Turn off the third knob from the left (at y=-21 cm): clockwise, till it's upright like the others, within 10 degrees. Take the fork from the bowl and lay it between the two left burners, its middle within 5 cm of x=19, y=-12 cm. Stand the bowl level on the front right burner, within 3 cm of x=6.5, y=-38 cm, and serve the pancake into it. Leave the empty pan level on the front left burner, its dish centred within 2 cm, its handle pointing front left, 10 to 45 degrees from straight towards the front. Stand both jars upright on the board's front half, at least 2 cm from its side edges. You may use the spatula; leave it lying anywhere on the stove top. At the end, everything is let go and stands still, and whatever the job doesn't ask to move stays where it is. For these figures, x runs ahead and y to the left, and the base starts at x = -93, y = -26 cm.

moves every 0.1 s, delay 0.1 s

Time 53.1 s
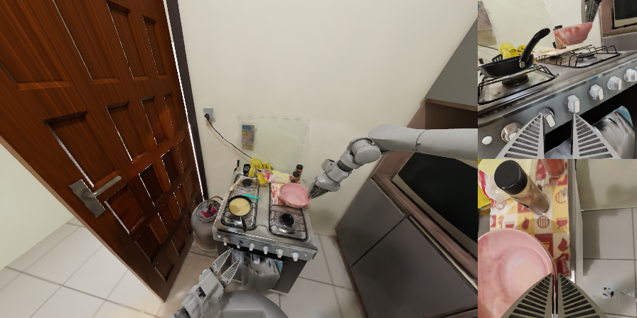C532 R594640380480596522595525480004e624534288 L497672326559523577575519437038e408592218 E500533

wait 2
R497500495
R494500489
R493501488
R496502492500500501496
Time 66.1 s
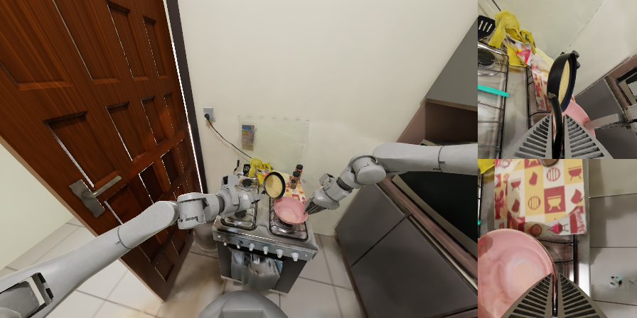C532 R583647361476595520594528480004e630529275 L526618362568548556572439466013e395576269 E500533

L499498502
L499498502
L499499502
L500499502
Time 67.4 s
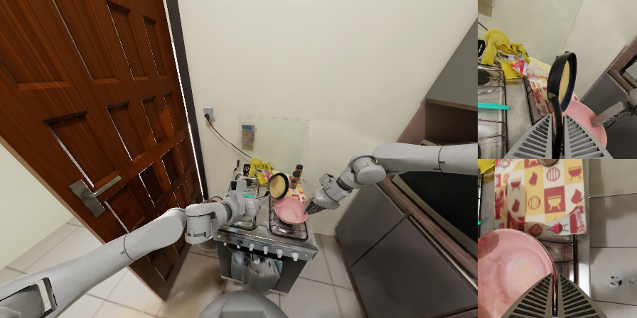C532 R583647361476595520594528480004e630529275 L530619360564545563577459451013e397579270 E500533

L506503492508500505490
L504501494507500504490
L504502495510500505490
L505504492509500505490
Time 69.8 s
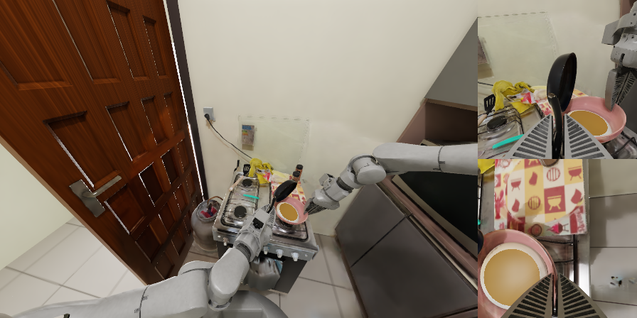C532 R583647361477595520594528480004e630529275 L536624351552525582581515444013e408591265 E500533

Le503505493
L501501497
hold
hold
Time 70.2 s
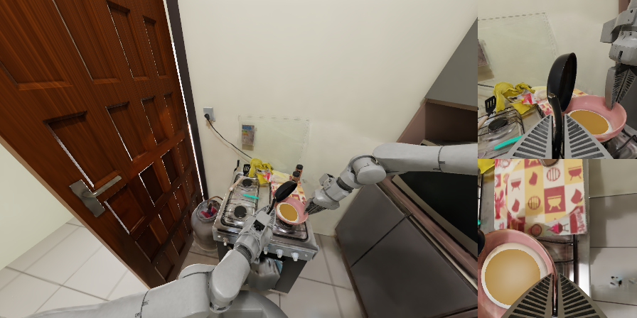C532 R583647361477595520594528480004e630529275 L536624351552525582581516444013e408592264 E500533

hold
hold
hold
hold
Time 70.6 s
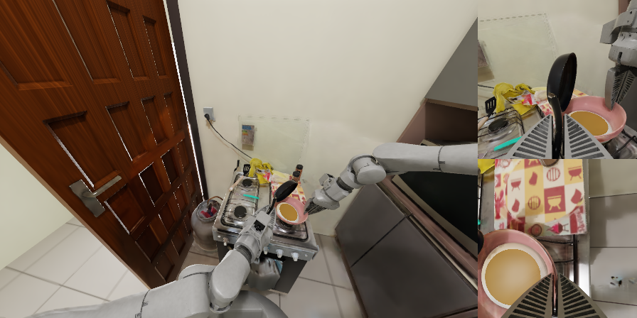C532 R583647361477595520594528480004e630529275 L536624351552525582581516444013e408592264 E500533

hold
L498497504494499496490
L496494507488499492490
L496493507485500490490
L496497505485501491490
L495497506486501491490
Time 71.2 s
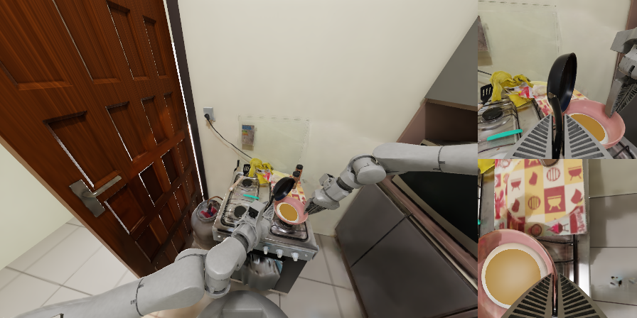C532 R583647361477595520594528480004e630529275 L534621354554532578583497444013e405590264 E500533

L495497507485501491490
L495496508486501491490
L496494508487501492490
L496497506492500495490
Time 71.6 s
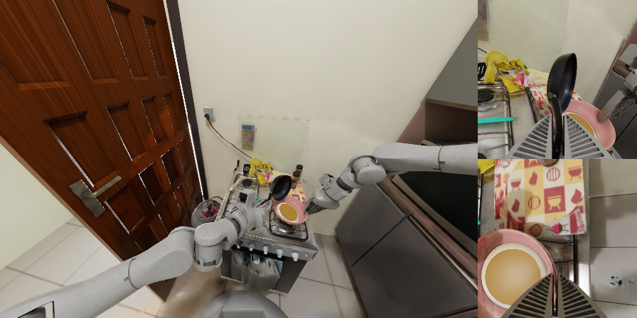C532 R583647361477595520594528480004e630529275 L532619357560541569580472447013e401586266 E500533

L496497506493500495490
L497497505490500493490
L495496508491500494490
L496497506492501495490
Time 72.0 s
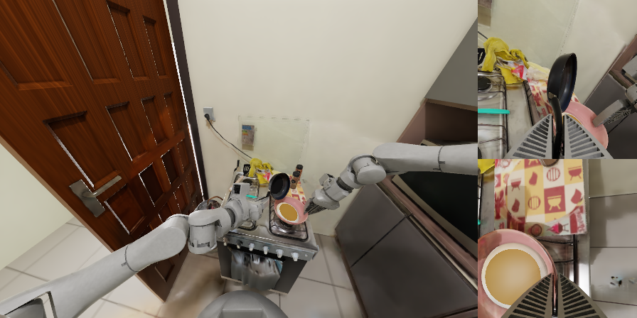C532 R583647361477595520594528480004e630529275 L531618359563543565578461451013e399583267 E500533

L495497505494501496490
L495497504495500497490
L496498503495500497490
L496498504495500497490
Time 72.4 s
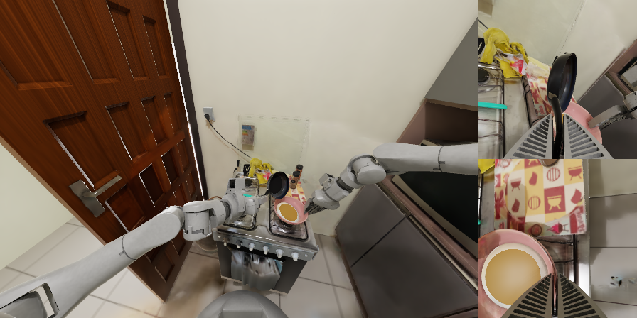C532 R583647361477595520594528480004e630529275 L529617360566545560575452454013e398581268 E500533

L496498504496500497490
L497497503497500498490
L497498501497500498490
L496498502497500498490
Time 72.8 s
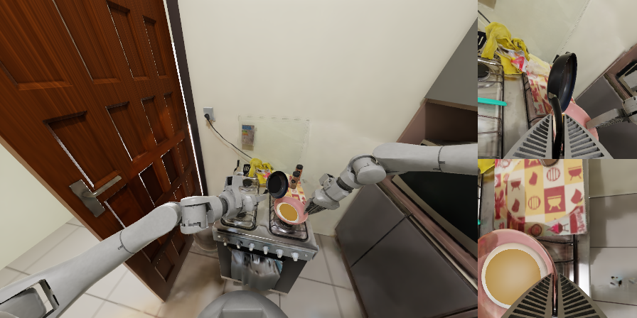C532 R583647361477595520594528480004e630529275 L528616361567546558573447457013e397580268 E500533

L496499502497500498490
L497499501
L498498501498500499490
L498498500497500498490
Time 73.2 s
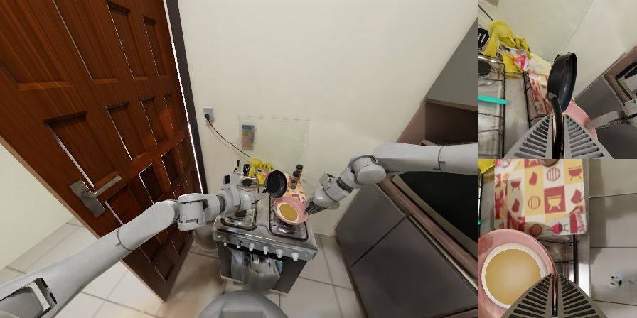C532 R583647361477595520594528480004e630529275 L527616361568547557573445459013e396579268 E500533

L497498502497500498490
L497499502498500498490
L497498501498500498490
L497498501497500498490
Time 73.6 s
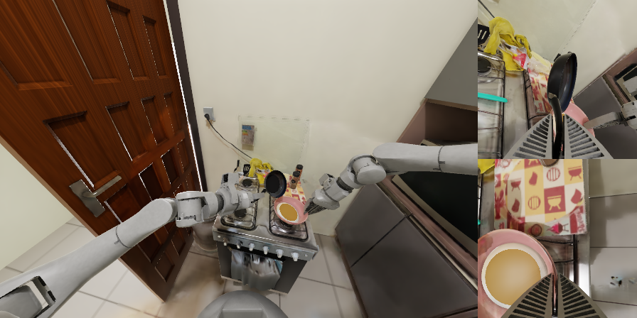C532 R583647361477595520594528480004e630529275 L526615362569547556571442461013e395578268 E500533

L497499501497500498490
L497499501
L499498501499500499490
hold
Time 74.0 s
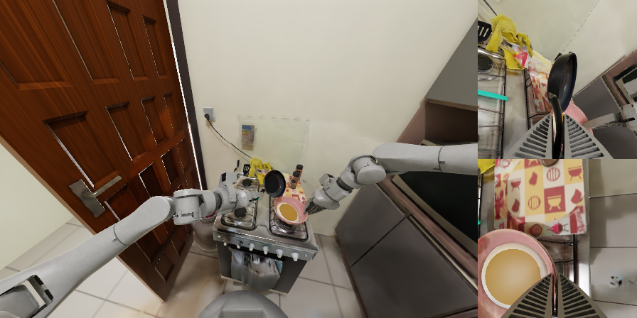C532 R583647361477595520594528480004e630529275 L525615362569547555571440463013e394577268 E500533

hold
hold
hold
hold
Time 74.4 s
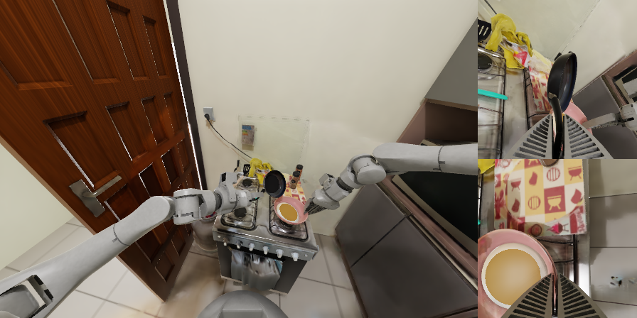C532 R583647361477595520594528480004e630529275 L525615362569547554570439463013e394577268 E500533

hold
L498501501498499499490e501502499
L494506504495498497490e504508494
L488515506490496495490e508517487
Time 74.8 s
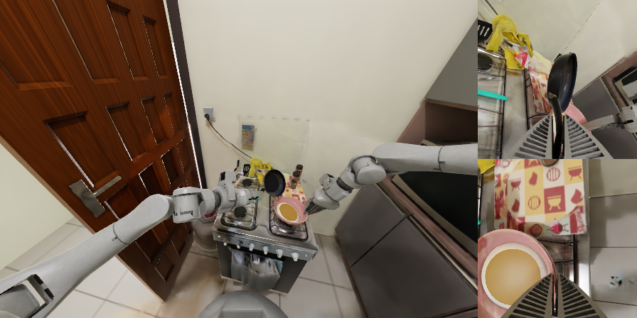C532 R583647361477595520594528480004e630529275 L523615364569547555570437466013e395579266 E500533

L483522504484494492490e512524480
L476527500481493488490e516528472
L471531495478492485490e518530464
L467535486476491481490e522530458
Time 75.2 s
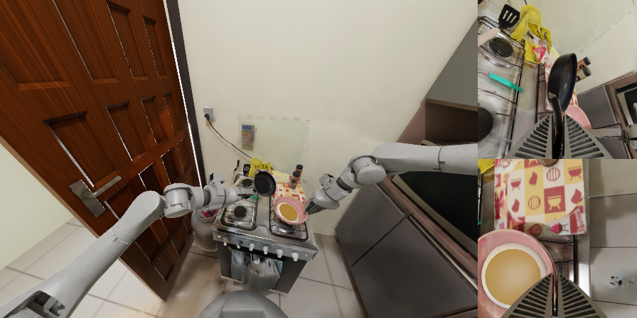C532 R583647361477595520594528480004e630529275 L514621367571549551563423486013e399586258 E500533

L463535480477490479490e523528452
L461534473479489479490e524523450
L462531470481489480490e524518452
L467527469485490481490e522513457
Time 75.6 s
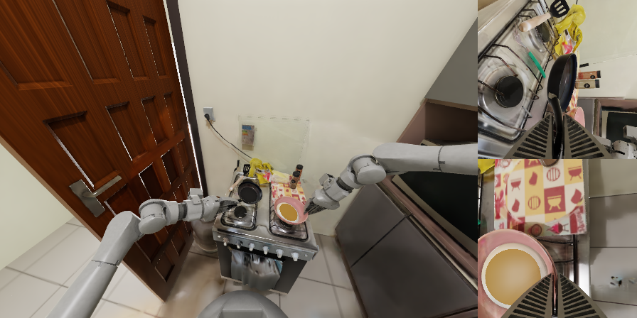C532 R583647361477595520594528480004e630529275 L495632361576542549538409519013e407596241 E500533

L475520473489492485490e517508466
L486512481493495490490e511504479
L496507490497498496490e505502491
L502503495
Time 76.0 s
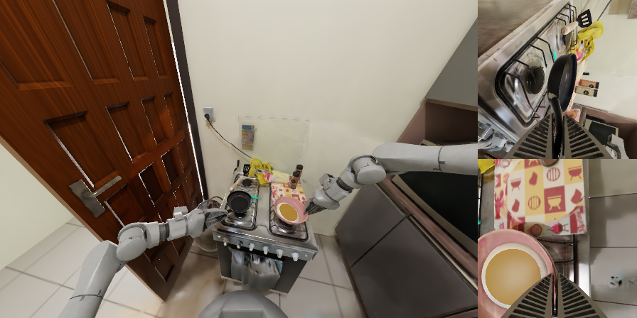C532 R583647361477595520594528480004e630529275 L485638353578535552519408533013e413599229 E500533

L502500497
L502500498
L501500499
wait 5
L501506500
L502512500500501501490
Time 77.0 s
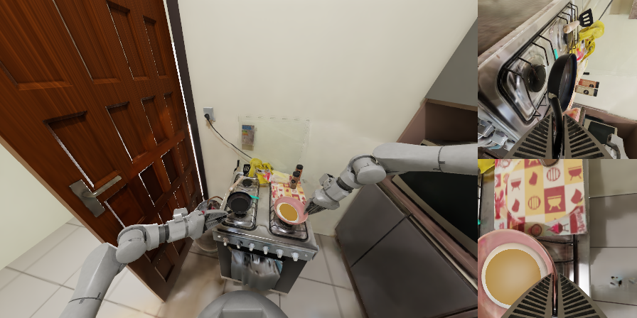C532 R583647361477595520594528480004e630529275 L486639352578535552518408534013e413599229 E500533

L501516500e493497507
L501509501e490495506
Re499492505 L497508502
Re498491505 L498508501
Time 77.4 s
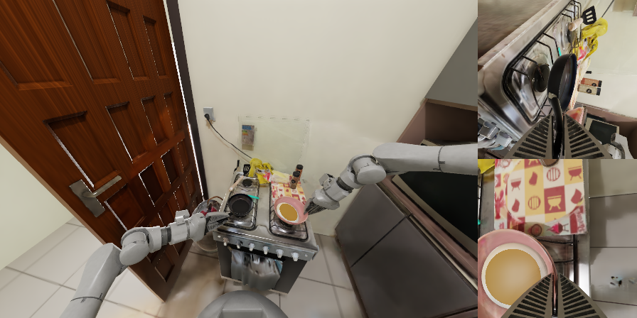C532 R583647360476595520594528480004e630529275 L487643352578535552519408533013e412598230 E500533

R500497502500500500514 L499506501499500500527
R499498502500500500514 L499503501499500500527e494497503
R499498502500500500511 L500501501500501500521e494497503
R497499500 L498501501
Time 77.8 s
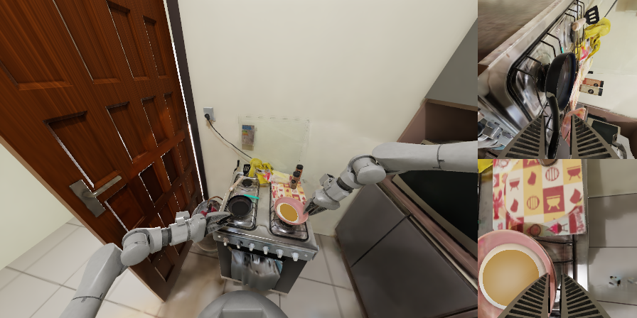C532 R584647360477595520594527480015e630527276 L487644352579535551519408534036e411598230 E500533

R498499500 L499502500
hold
hold
R500497499 L493500500
R501494499 L488498499
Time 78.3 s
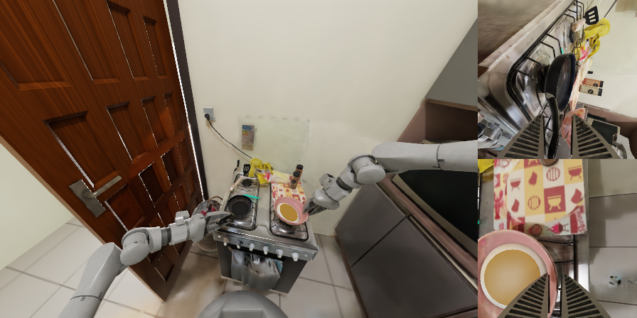C532 R583647361477595520594527480016e630527276 L486644352579535551519408534037e410597230 E500533

R501493498 L485497500
R502493497 L485497499
R502494497 L485496499e483487499
R501496498e500492500 L491499499e484488499
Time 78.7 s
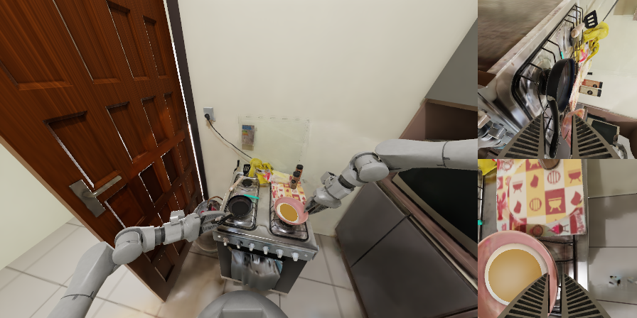C532 R584644360477595520594527480016e630526275 L481643352579535551519408533037e407595231 E500533

R501494497499500500540e500491499 L490499500
R502485504501500500540 L489494502
R503485500501500500537 L486493503
R503486498500500500520 L486493503
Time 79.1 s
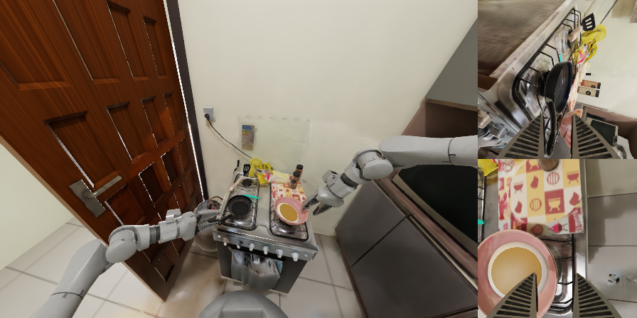C532 R585641359477595520594527479057e630524274 L477641352579535551519408534037e402591231 E500533

R501492498500500500509 L491496502e489490501
R501497500 L494497501e489490500
L494498501
L496497501
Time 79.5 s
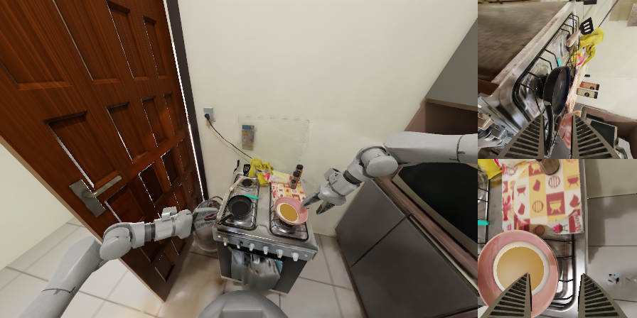C532 R585638359477595520594527479070e631524272 L474639353579535551520408533037e399588232 E500533

Re500495501 L496497501
Re500495501 L496498501
R500498504 L495498501
L495498501e492492500
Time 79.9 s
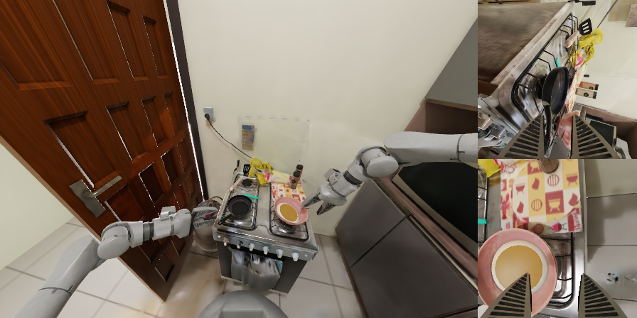C532 R585638358477595519594527480070e631523272 L473638353579535551519408533037e398587233 E500533

L496498501e492491500
L496499500
L498498500
L498498501
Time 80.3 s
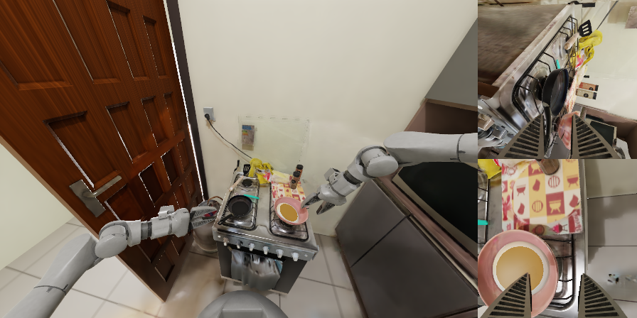C532 R585638359477595520594527479070e631523272 L472637353579535551520408534037e396585233 E500533

L497498501
L497498501
L497497501
L497496501
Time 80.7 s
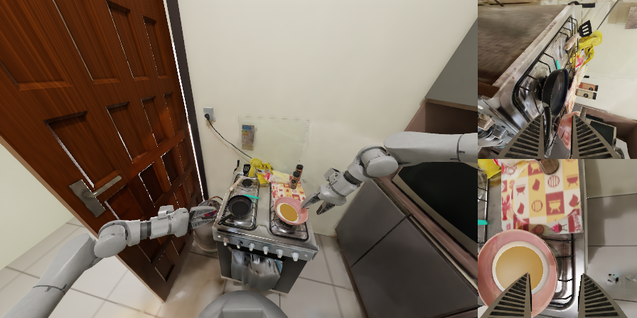C532 R585638358477595520594527479070e631523273 L471637353579535551520408534037e395584233 E500533

L496497501e494493500
L496498501e494493500
L497500500
hold
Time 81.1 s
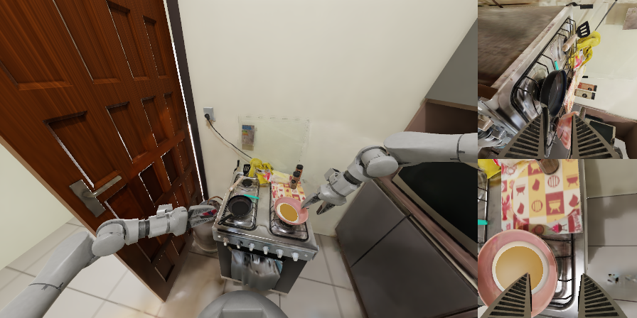C532 R585638358477595520594527479070e631523273 L470636353579535551520408533037e394583234 E500533

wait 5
R504500507502499499500e500500502
R513501526507498494500e498500506
R523499551514496489500e496500512
R523494569519493486500e495501516
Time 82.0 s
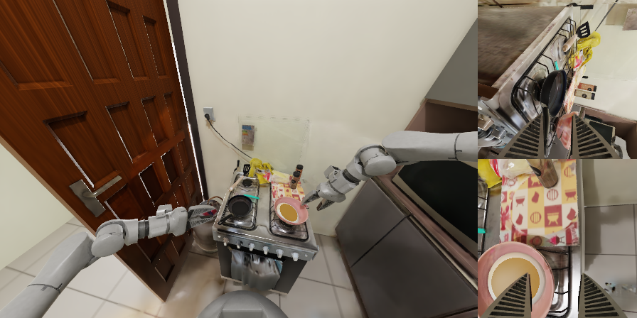C532 R591638370484594530596522485070e630523275 L470636353579535551519408534037e394583233 E500533

R516485580522491485500e493502519
R503479580523489487500e492504519
R490476570522488490500e493505517
R484477554518489493500e494505513
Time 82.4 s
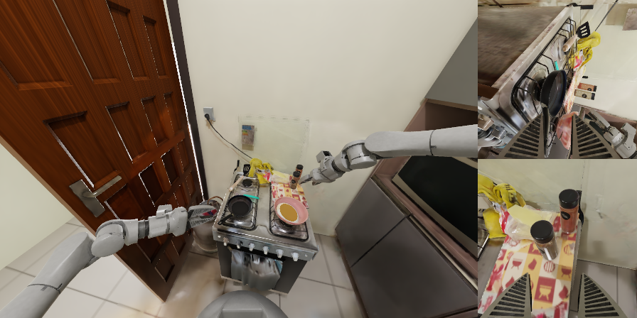C532 R594627404494581558600505504070e627523281 L470636353579535551519408534037e394583233 E500533

R485485532511493496500e496504509
R492496511504497498500e498502505
R498501502
hold
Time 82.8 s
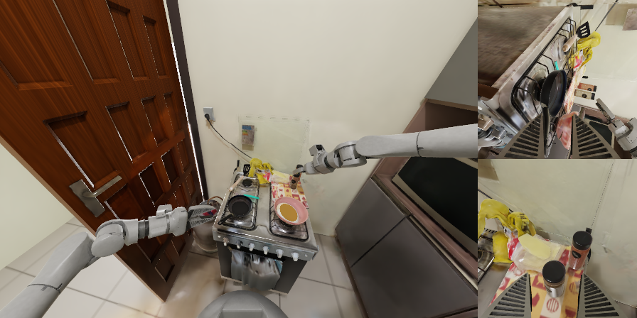C532 R590623412493575566599501510070e626524284 L470636353579535551519408534037e394583233 E500533

hold
hold
R500507502
R499512503
R498515504
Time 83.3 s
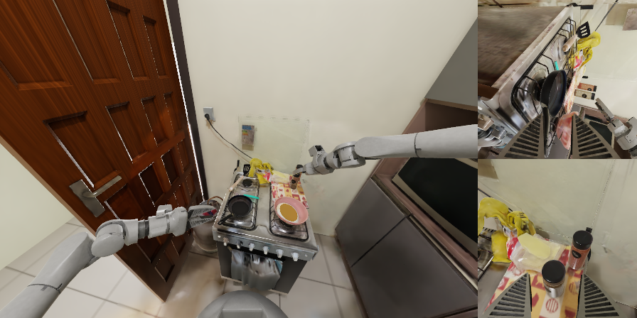C532 R590625412493575566599500510070e626525285 L470636353579535551519408534037e394583233 E500533

R498509502
R498509502
R498512504
R498515504
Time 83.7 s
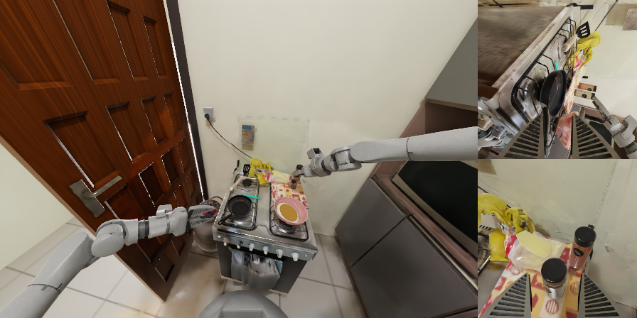C532 R589629413493575566599500511070e625526287 L470636353579535551519408534037e394583233 E500533

R498510502
R498509503499501500500
R498510505
R499512504
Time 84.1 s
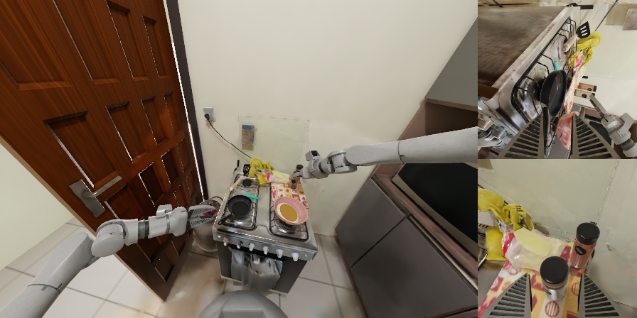C532 R589633415494575565600500510070e623528290 L470636353579535551519408534037e394583233 E500533

R498511502
R498509503
R498508504
R498508504
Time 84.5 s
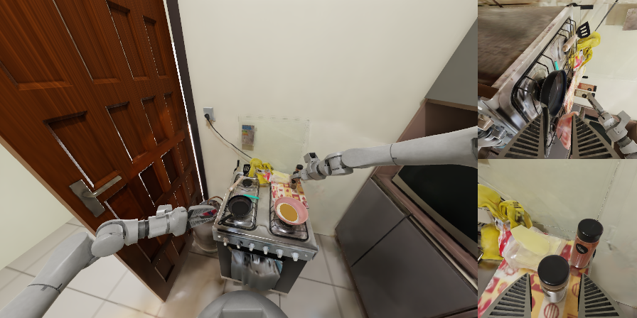C532 R589637417494575565600499510070e622530291 L470636353579535551519408534037e394583233 E500533

R497508503
R498507503
R498506502
R498505502
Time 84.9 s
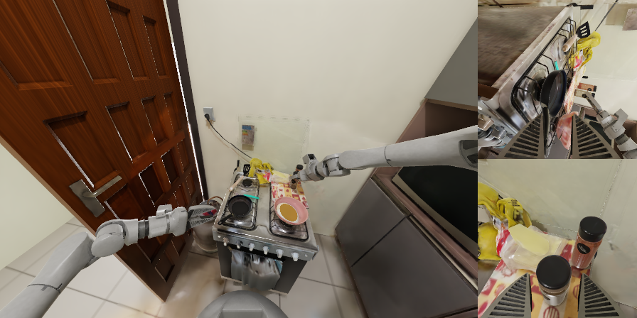C532 R589639418494576565600499510070e620531293 L470636353579535551519408534037e394583233 E500533

R498504502
R498502502500500500495
R498501501500500500495
R499500500500500501492
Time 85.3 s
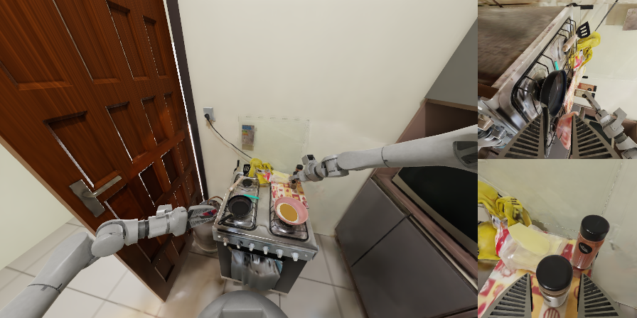C532 R588641419494576565599499510067e620532294 L470636353579535551519408534037e394583233 E500533

R500500500500500501492
R501500500500501500492
R500500500500501500492
R498500500500500501492
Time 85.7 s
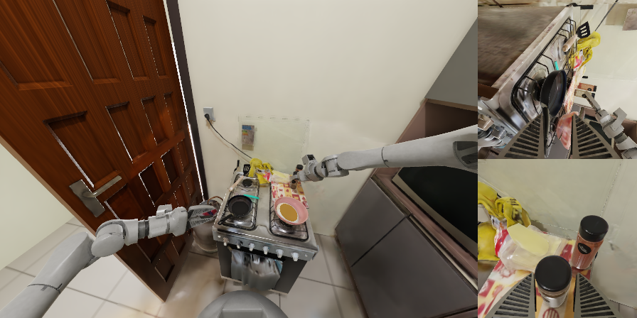C532 R589640419494575565600499510055e620532294 L470636353579535551519408534037e394583233 E500533

R499501500500500500492
R500500500500500500492
R500500500500500500492
R500500500500500500495
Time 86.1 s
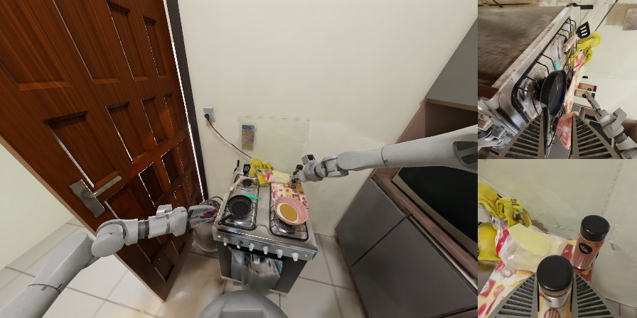C532 R588641419494575565600500510047e620532294 L470636353579535551519408534037e394583233 E500533

R500500500500500500495
R500494500500500500506
R500488500
R501485500
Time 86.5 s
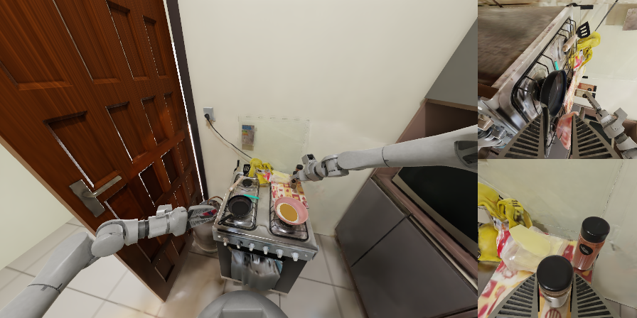C532 R588639419494575566600500510047e620531294 L470636353579535551519408534037e394583233 E500533

R501491499
R501497499
R502501499
R502502499
